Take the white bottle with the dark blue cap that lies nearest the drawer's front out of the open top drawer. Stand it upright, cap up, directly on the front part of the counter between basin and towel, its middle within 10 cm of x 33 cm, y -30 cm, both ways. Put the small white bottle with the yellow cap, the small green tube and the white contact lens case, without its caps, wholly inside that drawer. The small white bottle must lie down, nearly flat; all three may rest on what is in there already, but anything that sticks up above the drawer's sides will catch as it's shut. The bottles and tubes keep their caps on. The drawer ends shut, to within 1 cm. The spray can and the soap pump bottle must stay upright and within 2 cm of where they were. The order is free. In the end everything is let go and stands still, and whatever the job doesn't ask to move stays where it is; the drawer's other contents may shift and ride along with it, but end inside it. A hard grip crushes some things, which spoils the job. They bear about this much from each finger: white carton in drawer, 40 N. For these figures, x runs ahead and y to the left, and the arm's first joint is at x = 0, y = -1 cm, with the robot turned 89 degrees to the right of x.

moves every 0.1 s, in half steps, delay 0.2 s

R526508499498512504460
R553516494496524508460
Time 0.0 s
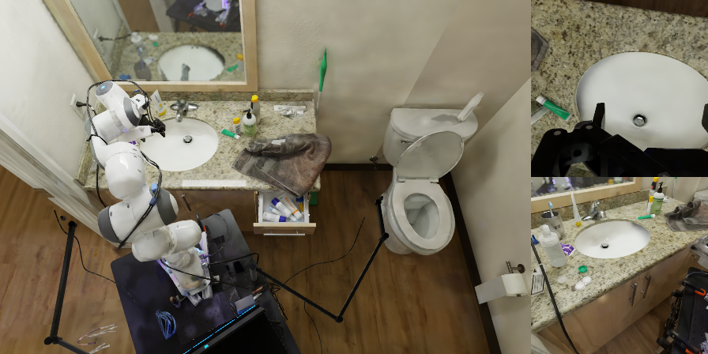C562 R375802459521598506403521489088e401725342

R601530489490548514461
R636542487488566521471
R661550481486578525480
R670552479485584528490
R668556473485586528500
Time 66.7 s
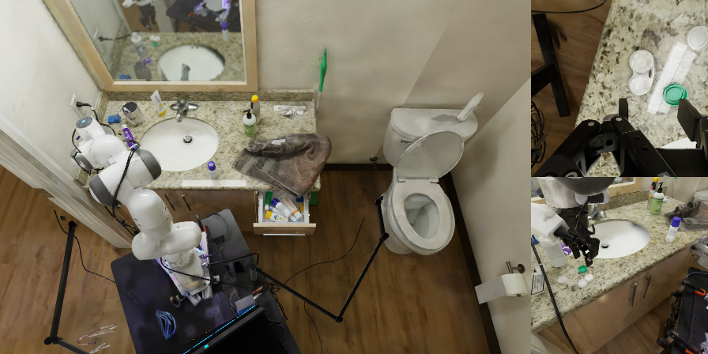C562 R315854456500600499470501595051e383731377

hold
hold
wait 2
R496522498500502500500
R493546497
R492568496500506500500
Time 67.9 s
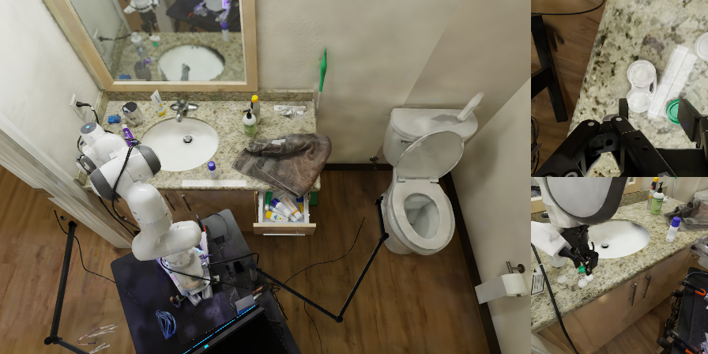C562 R314867456500600499470501595051e381735384

R501532494502506499500
R502532496502506499500
R503532493502506499500
R504532495
R504522495
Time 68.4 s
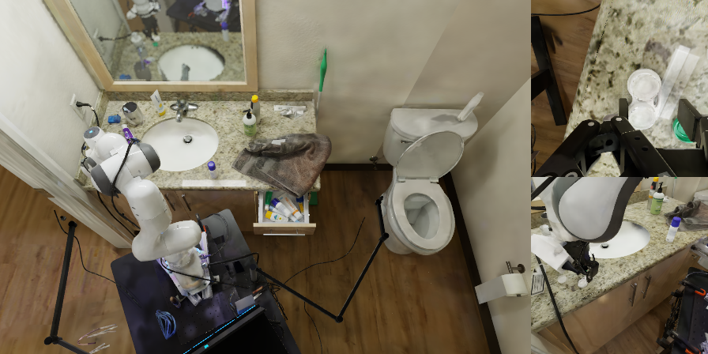C562 R313874456500600499470501595051e379737388

R503512493
R504502495
R503502493
R503502493
R503502493
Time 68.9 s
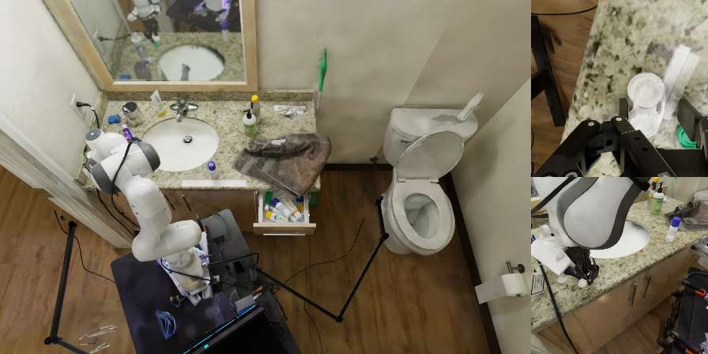C562 R313877456500600499470501596051e378739390

R504502495
R504502495
R505500494500502500460
R505500494500500500460
R507498493499500498460
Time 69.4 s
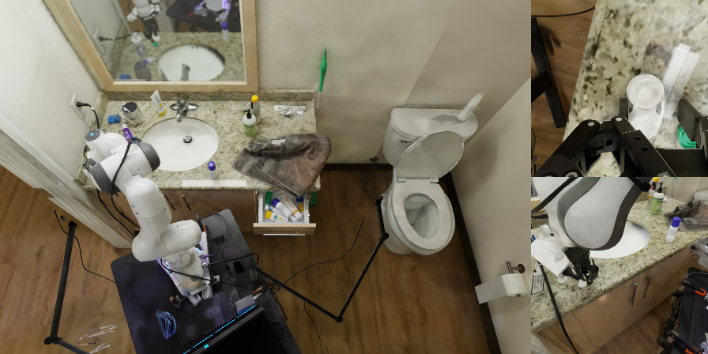C562 R313877456500600500473500596049e378739390

R507500493497500500463
R507500490497500500470
R507500490497500500470
R507500490497500500470
R507500490
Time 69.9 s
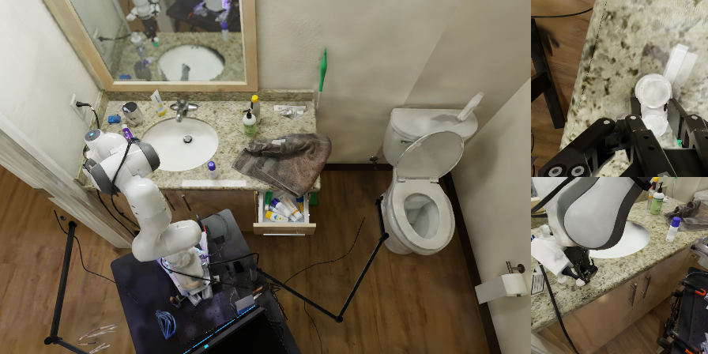C562 R313876457500600500473500596030e379738388

R507500490
R507500490
R507500490
R507500490
R507500490
R507500490
R507500490
R507500490
R507500490
R507500490
R507500490
R510472490
R513446491
R527396490
R543354489496502498490
R589338490496512498490
R627342492496524501490
R667374493496534501490
R690406494496542501490
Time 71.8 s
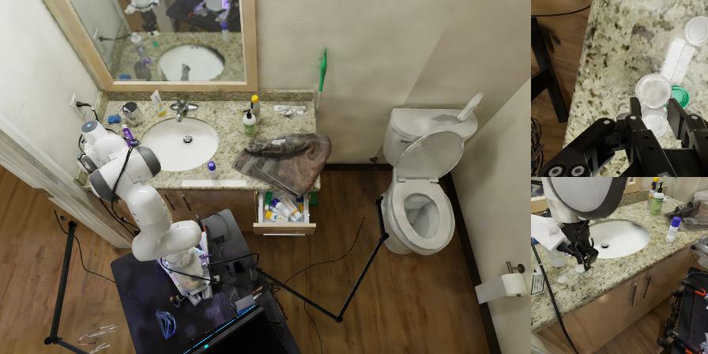C562 R320857459500600501480499598030e383732378

R699430493494546502490
R695442493494550502490
R689446493495550503490
R683446492495550503490
R680448484496554505490
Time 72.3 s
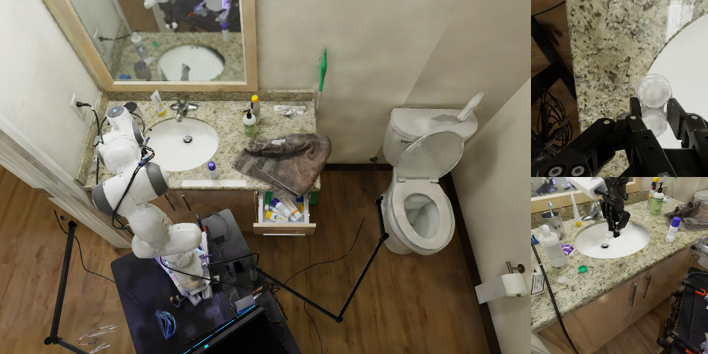C562 R353844464502600502507498600030e392726363

R680452480496556505490
R677460469495556506490
R676466460495556506490
R674476447496556505490
R672482438496558505490
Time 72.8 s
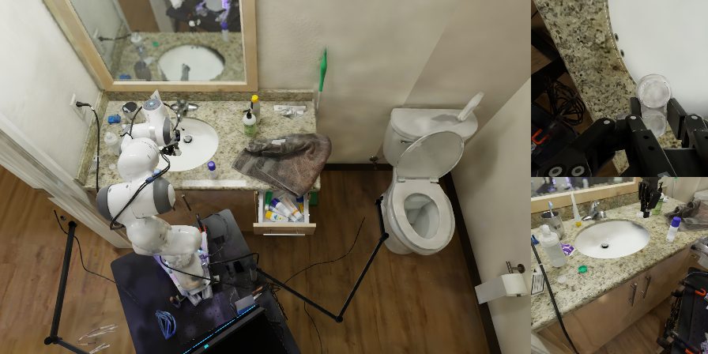C562 R390838465502600501541498591030e397725354

R671490427498556504490
R670496418497554502490
R666504408497554502490
R662510404498552501490
R657518397498550501490
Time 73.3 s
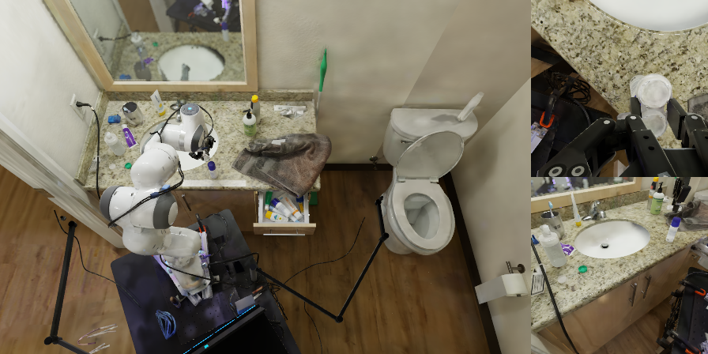C562 R428837454500600500574500568030e400724348

R654522395500550500490
R650528393502548499490
R646532391502548499490
R644534389502546499490
R646536391502546499490
